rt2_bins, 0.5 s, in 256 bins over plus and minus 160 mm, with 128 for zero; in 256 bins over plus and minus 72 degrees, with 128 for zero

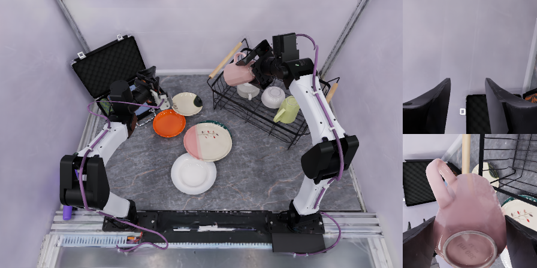R 469 -123 317, 70 37 -62, -34 -59 -73, 79. L 472 204 301, 79 -60 -7, -18 -12 -98, 40. Camera -154 7 969, 49 3 -87, 2 -100 -3

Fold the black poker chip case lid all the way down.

0 127 79 89 83 147 123 141 187 217 110 138 130 181 133
